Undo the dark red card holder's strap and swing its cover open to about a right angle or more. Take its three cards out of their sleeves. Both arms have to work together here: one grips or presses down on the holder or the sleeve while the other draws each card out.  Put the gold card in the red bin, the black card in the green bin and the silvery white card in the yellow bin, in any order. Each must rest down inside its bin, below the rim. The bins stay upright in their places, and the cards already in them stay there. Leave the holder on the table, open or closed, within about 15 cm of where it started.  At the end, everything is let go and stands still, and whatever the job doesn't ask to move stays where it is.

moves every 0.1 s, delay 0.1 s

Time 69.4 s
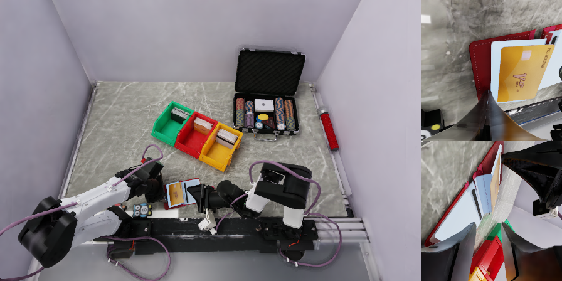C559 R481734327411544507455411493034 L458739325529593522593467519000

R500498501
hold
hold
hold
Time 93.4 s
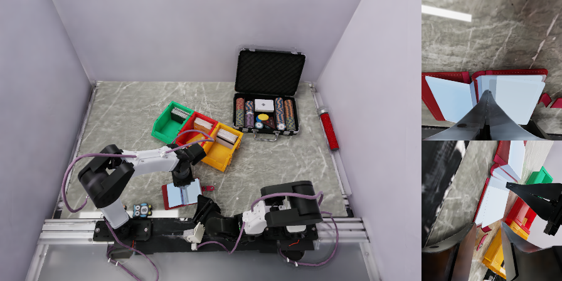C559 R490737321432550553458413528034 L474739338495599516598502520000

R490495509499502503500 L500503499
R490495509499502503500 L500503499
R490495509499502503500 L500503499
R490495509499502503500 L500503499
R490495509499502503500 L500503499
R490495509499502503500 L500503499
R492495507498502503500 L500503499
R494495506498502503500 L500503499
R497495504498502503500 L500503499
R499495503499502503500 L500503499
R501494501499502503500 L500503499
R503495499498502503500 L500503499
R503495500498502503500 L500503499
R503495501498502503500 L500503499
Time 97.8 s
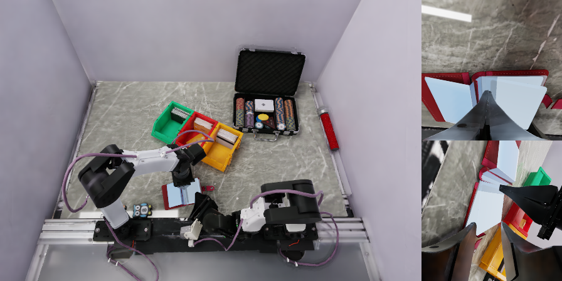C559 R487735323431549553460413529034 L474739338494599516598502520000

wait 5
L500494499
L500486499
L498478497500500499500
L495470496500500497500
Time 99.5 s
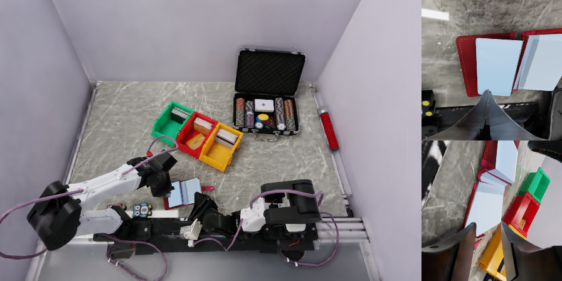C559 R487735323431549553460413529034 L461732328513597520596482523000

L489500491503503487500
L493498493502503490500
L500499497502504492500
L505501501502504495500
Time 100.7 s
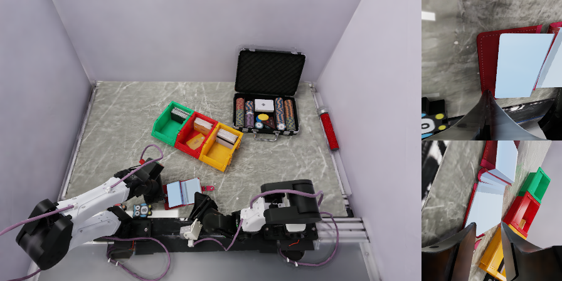C559 R487735323431549553460413529034 L456738323525595521593471522000

L505495504502502497500
L504494503502502497500
L504494502502502497500
L504494502502502497500
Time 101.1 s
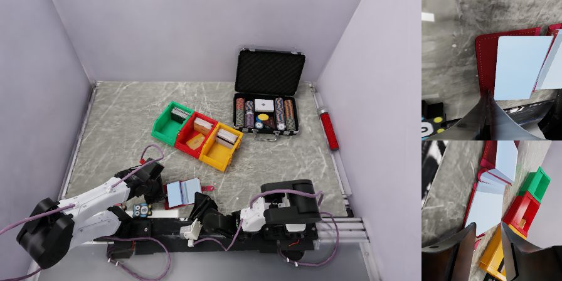C559 R487735323431549553461413529034 L457738324525594522593470521000

L504495503502502497500
L503495503
L502497502
L501497502
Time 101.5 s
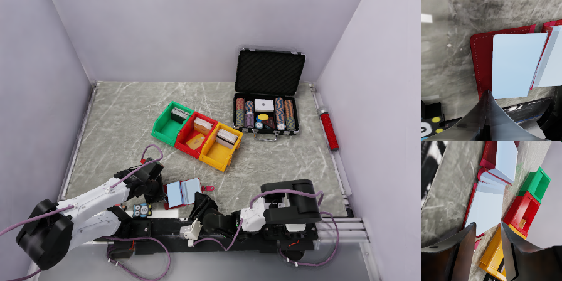C559 R487735323431549553461413529034 L457738324527594522593468519000

L501498502
L500499502
hold
hold
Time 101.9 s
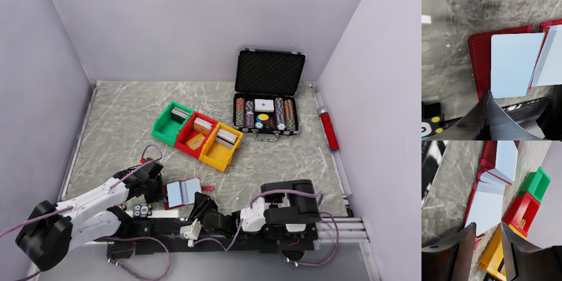C559 R487735323431549553461413529034 L458737324528593523593467519000

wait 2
R500495501 L501500502
R500490502 L501501503
R498485502 L501503503
R496480501 L501504503
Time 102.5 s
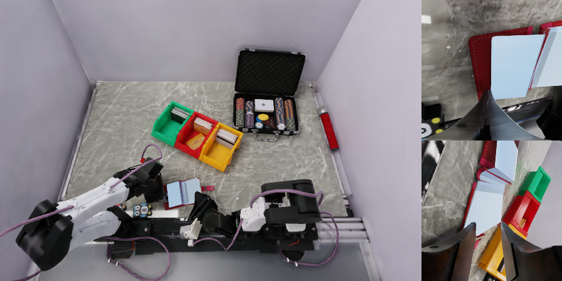C559 R487735323431549554461413529034 L458738325528593523593467519000

R490479498 L501504502
R488482497 L499505501
R485487495500499497500 L499504499
R483490494500499497500 L498504498
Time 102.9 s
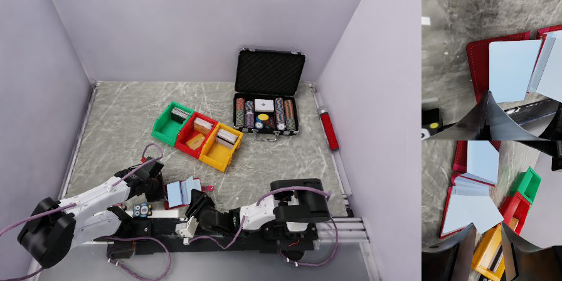C559 R484729324430547554463412530034 L458738326529593523592467519000

R481492493500499497500 L498505496
R479496493500499497500 L497505496
R479502491500499496500 L497505496
R480507490500499495500 L497505495
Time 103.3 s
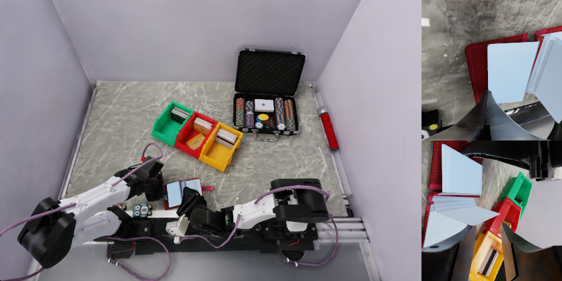C559 R476724324430546555465411530034 L458738326529593524592466519000

R481510489500498495500 L497504496
R481511489500498496500 L498503497
R496510494502491497500
R511509498503484497500
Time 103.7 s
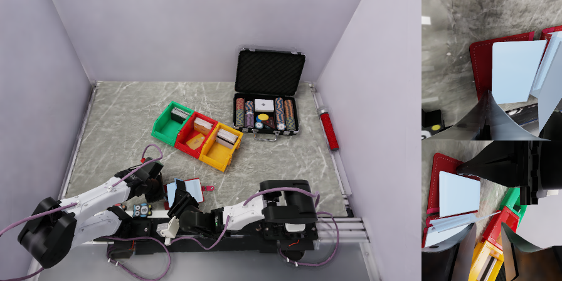C559 R469725323431547555463412530034 L458739325528593523592467519000

R521507502505477498500
R522502505505473500500
R512493505505470504500
R505489500506468506500
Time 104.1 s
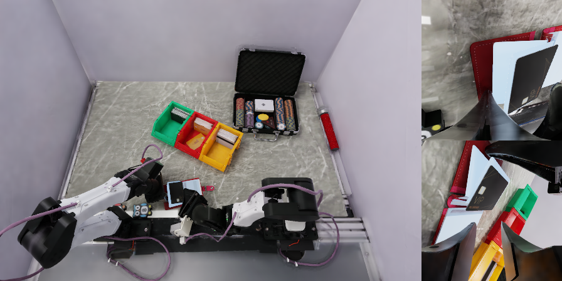C559 R478731326427551546454414523034 L458739325528593523593467519000

R500492496506467506500
R499495492506468505500
R497496490506471505500
R496498488505474504500
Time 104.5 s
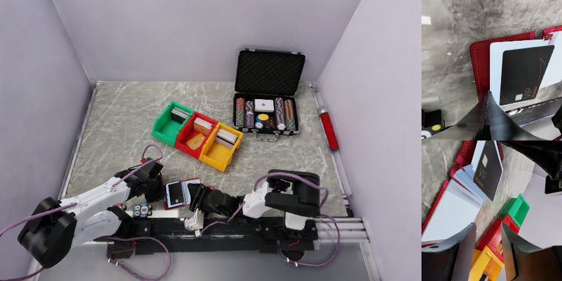C559 R481731330418548532453412511034 L458739325528593523593467519000

R497503486504476503500
R499506487504478502500
R501507488503480501500
R502507488503481501500
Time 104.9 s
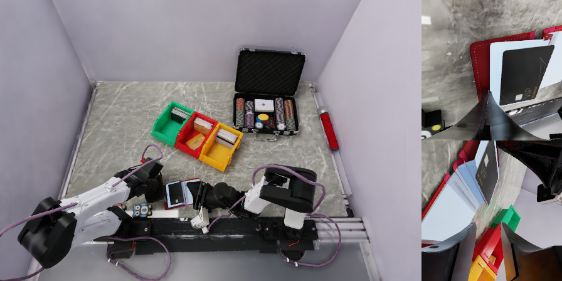C559 R480732331413545520454411501034 L458739325528593523593467519000

R501504487503484501500
R501503485502487501500
R502503484501489500500
R503502485501491500500
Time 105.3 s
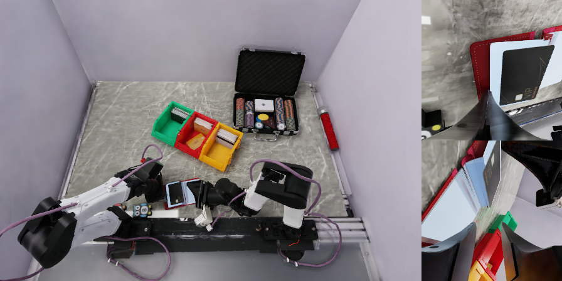C559 R480733332411544514456411496034 L458739325528593523593467519000

R503503486500492500500
R503503487500493500500
R503503490500495500500
R501502494500496500500
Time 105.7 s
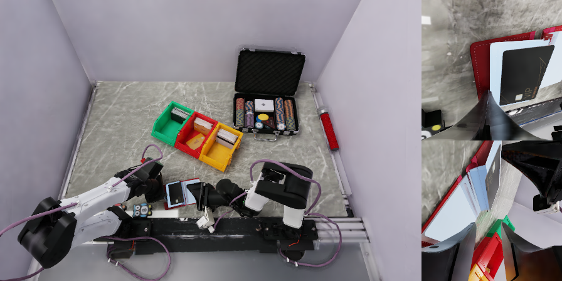C559 R481733330410543510456410494034 L458739325528593523593467519000

R500501497
hold
hold
hold
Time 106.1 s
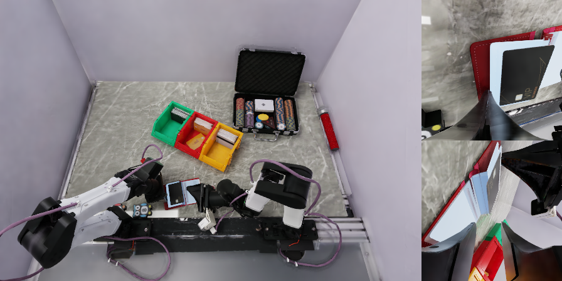C559 R481733328410543506457410492034 L458739325528593523593467519000

hold
R495504498500501499482 L500501500
R490506495500501499482 L500502500
R490506496500502500486 L500502500
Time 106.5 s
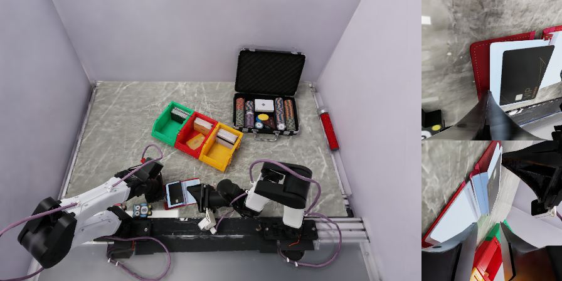C559 R481733328410543506456410492030 L458739325528593523593467519000

R486502496 L500502500
R483497499501503503500 L500502500
R482495501501503504500 L500502500
R483495501500503503500 L500502500
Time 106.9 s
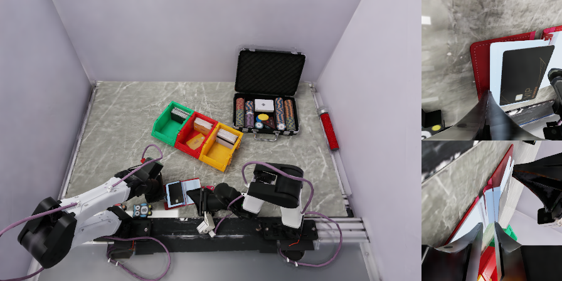C559 R479737325411546506454412491017 L458739325528593523592467519000

R485496502500503503500 L500502500
R486496502499503503500 L500502500
R488497502499503502500 L500502500
R488497502499503502500 L500502500
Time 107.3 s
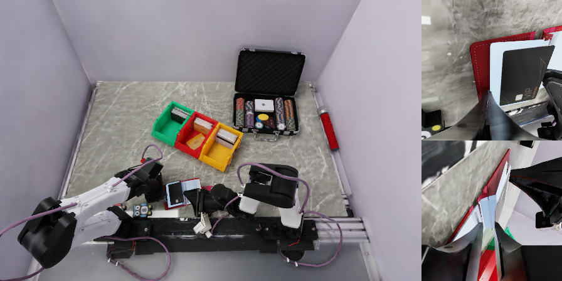C559 R476738325411545506454412491017 L458739325528593523592467519000

R487496502499503502500 L500502500
R488497502499502502500 L500502500
R491497502499502502500 L500502500
R493497502 L500502500
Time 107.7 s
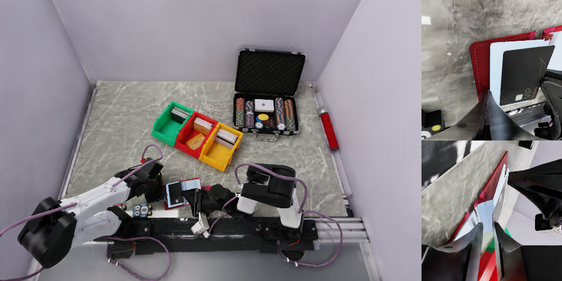C559 R475738325411545506455411491017 L458739325528593523592467519000

R494496502499502502500 L500502500
R494495502499502502500 L500502500
R493495502499502502500 L500502500
R494496502 L500502500
R496497501 L500502500
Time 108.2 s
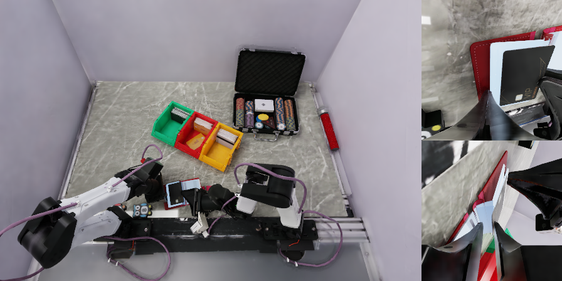C559 R474738326411545507455411492017 L458739325528593523592467519000

L500502500
L500502500
L500502500
hold
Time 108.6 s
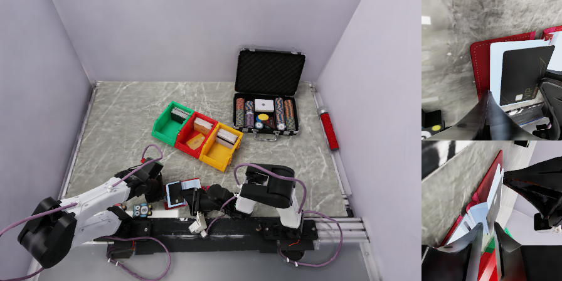C559 R473737326410544508456411493017 L458739325528593523592467519000

R500500500501500500484 L500502500
R500500500500500500484 L500502500
R500500500500500500490 L500502500
L500502500
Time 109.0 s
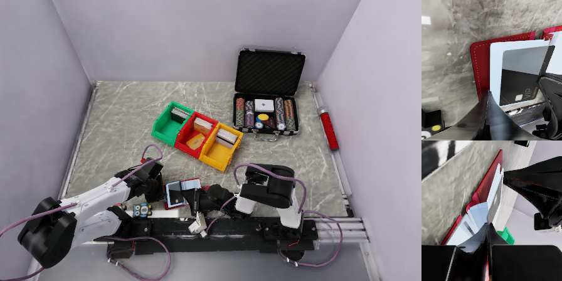C559 R473737326410543508456411493001 L458739325529593523592467519000

L500502500
L500502500
L500502500
L500502500
R501500500 L500502500
R502500500 L500502500
R505499501 L500502500
R508499501 L500502500
R510498501 L500502500
R509499501 L500502500
R508499500
R507499500 L500502500
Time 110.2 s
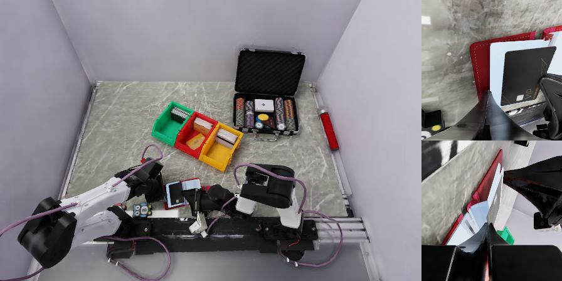C559 R473737326410543508456410493001 L458739325529593523592467519000

R507499500 L500502500
R507499500 L500502500
R507499500 L500502500
R506499500 L500502500
R503500500 L500502500
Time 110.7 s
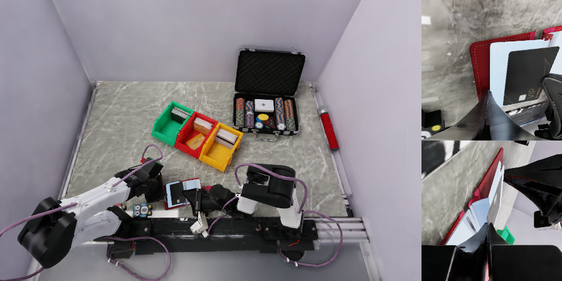C559 R474737326410543508456410493001 L458739325529593523592467519000

L500502500
L500502500
L500502500
R508499501 L500502500
R516497503 L500502500
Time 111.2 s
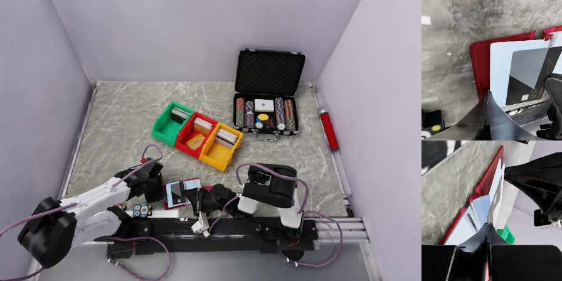C559 R475737326410543508456410493001 L458739325529593523592467519000

R524496504 L500502500
R526496504
R523494507 L500502500
R521491509500501500500 L500502500
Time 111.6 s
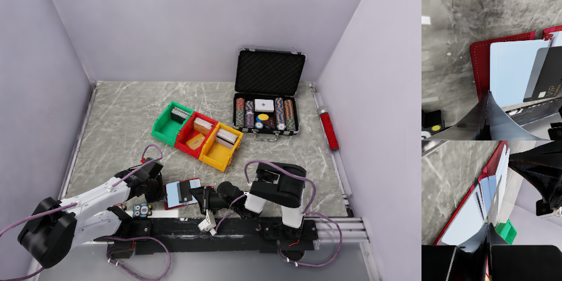C559 R482735327410544508456410494001 L458739325529593523592467519000

R511483518495508502500 L500502500
R502477523491513503500 L500502500
R495476527486518504500 L500502500
R493478532483522504500 L500502500
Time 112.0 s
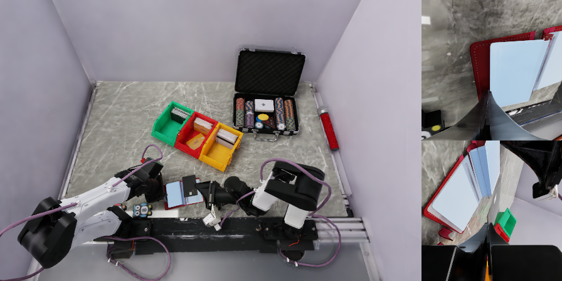C559 R486729332410541511459409499001 L458739325529593523592467519000

R493481535481525504500 L500497500
R495484536480527503500 L499491499
R495485536480528503500 L499486499
R495483537480529504500 L499481499
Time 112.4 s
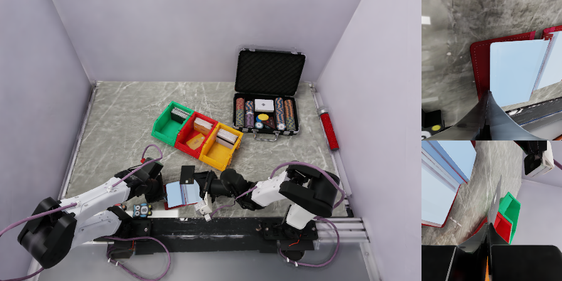C559 R484722339410539521464408517001 L458739325529593523592467519000

R496483537480529504500 L501476501
R497484537480529504500 L503471504
R497484537481529504500 L504475506
R497484537481529505500 L503481505
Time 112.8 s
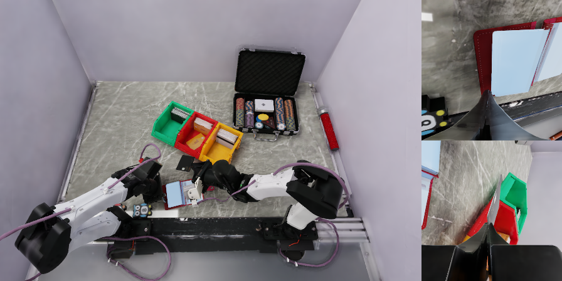C559 R481716349416541535476413542001 L456735324527594521593468519000

R496486538481529505500 L503487504
R496488538481529505500 L503488505
R494494538481529504500 L505488507
R494500537480529503500 L505487507503499499500
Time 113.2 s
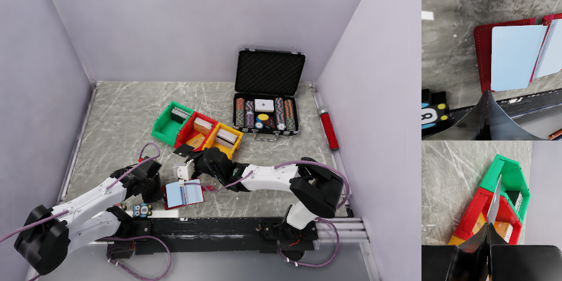C559 R479709357422541546491419557001 L456735323527594520593469520000

R493503535480529503500 L505488507503499498500
R493503534480529503500 L503492505
R491502533481530504500 L501497501
R490501532481530504500
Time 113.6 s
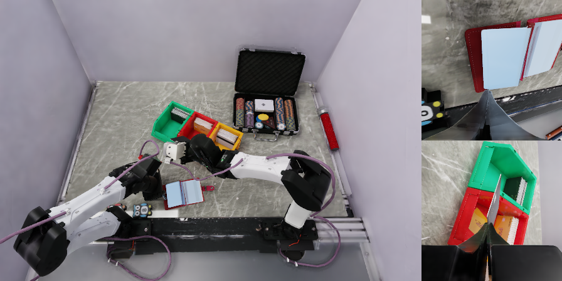C559 R474706368433548556511432572001 L457731325529593523592467519000

R489502532481530504500
R489503532481529504500
R488504535481529503500
R486506536481529503500
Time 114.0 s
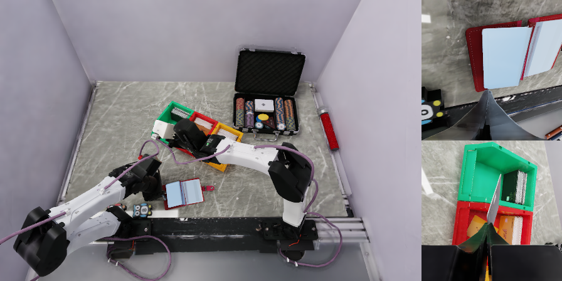C559 R468703378443555562533446578001 L457731325528593523592467520000

R484508538484526501500
R484511537486522500500
R486513535489519498500
R487524532492514497500
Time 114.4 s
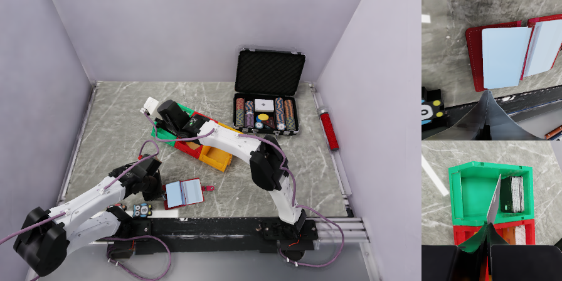C559 R460701390453561564551459576001 L457731325528593523592467520000

R489532529495510496500
R494534522497507496500
R498536515498506496500
R500532510500505498500
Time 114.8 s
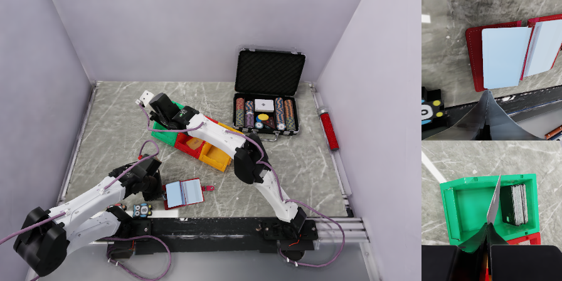C559 R455709398458565563555463575001 L457731325528593523592467520000

R499525508501504500500
R498520508502504500500
R498519508502504501500
R497518508503504501500
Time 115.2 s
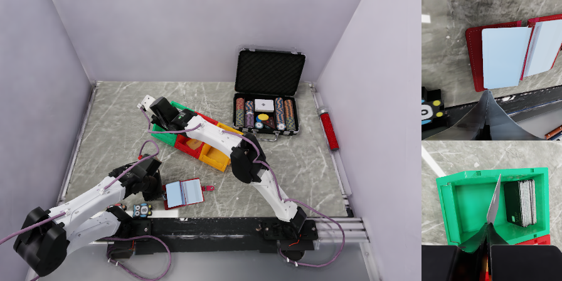C559 R456714398460568562555463575001 L457731325528593523592467520000

R498521508503504501500
R499522507502504500500
R498519508503504501500
R498518508503504501500
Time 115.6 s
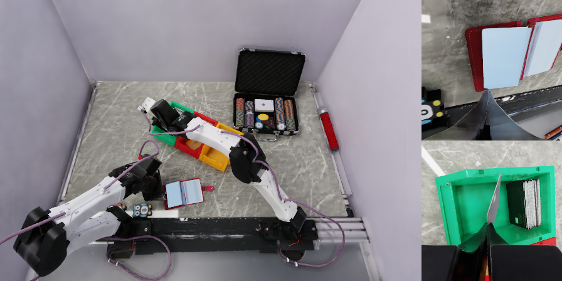C559 R456718398460567562555463575001 L457731325528593523592467520000

R498520507503504501500
R499517507502504500500
R499513507502504501500
R498511508502504501500
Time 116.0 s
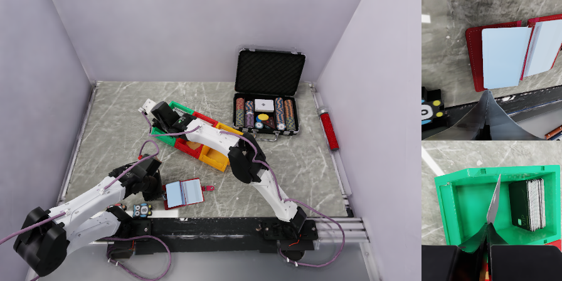C559 R456720398460567562555463575001 L457731325528593523592467520000

R499510507502504501500
R499511507502504500500
R499511507502504500500
R500511506502503500500
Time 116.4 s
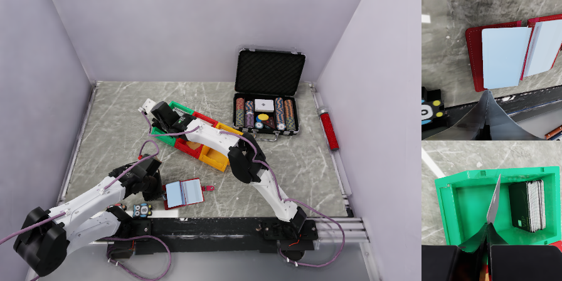C559 R455720399459567563555463575001 L457731325528593523592467520000

R500506505502503500500
R500500503
hold
hold
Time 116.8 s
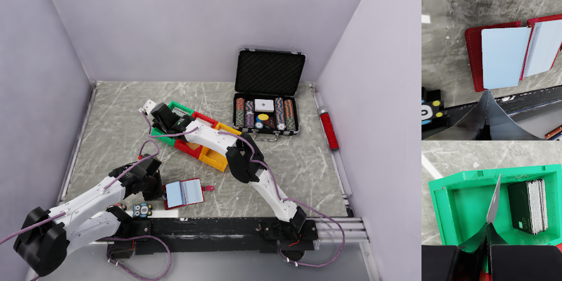C559 R455723400461565565558462572001 L457731325529593523592467520000

hold
R501502499
R501502498
R500501498
R500501498
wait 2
R500501499499499499534 L500501500500500501540
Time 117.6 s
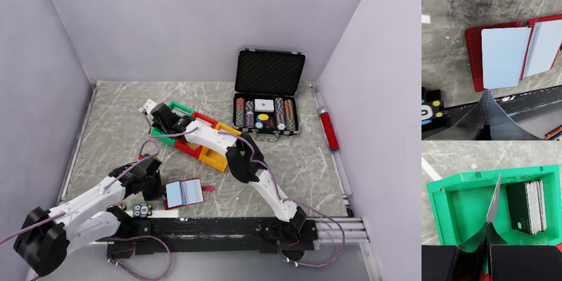C559 R455723401462565566558462572001 L457731325529593523592467520000

R500500499499499499534 L500501500500500501540
R500491499499499499529 L500501500500500500540
R500480499 L500500500500500500530
R499463499 L500501500499500501526
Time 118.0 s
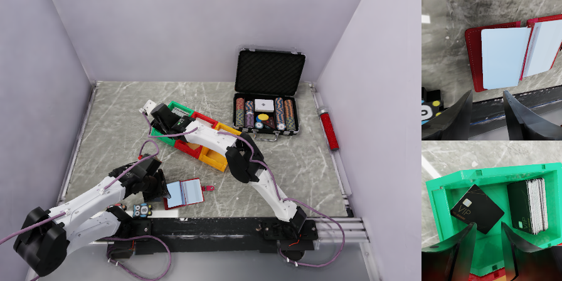C559 R456723400463566565558462572034 L457731325529593523592467520046

R497449501 L500501500499500501515
R498456500
R501459499
R504466496498499498500 L500498501
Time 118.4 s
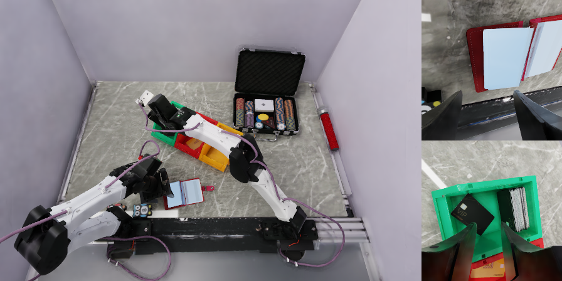C559 R454710401461563566559462571034 L457732325528594522592468520066

R519476493501496495500 L500498501
R533483490504492493500
R546493486506489491500 L500498501
R544472491512486497500
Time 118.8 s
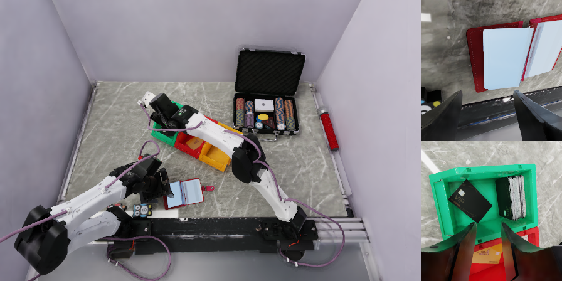C559 R461712397466570562553460575034 L457732325528594522592468520066

R535452498518485503500
R530448499520484505500
R527453495520483504500
R528462492519482502500
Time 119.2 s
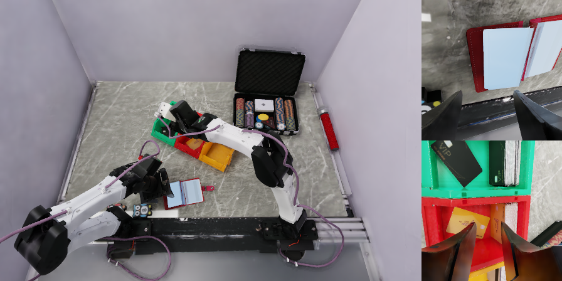C559 R477711392464569562541452577034 L457732325528594522592468520066

R529469490518482500500
R528471486518482499500
R527470484519481498500
R520470484518483499500
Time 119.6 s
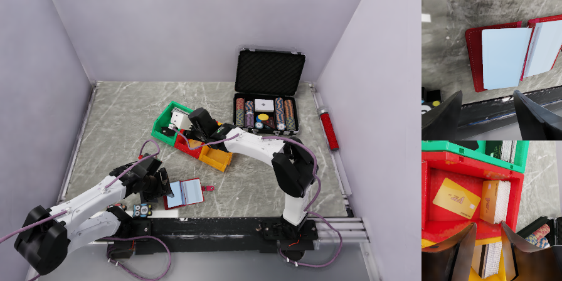C559 R490710386458565563527443577034 L457732325528593522592467520066

R516472479519481498500
R514474475520480497500
R509478479516484498500
R501480474516483497500
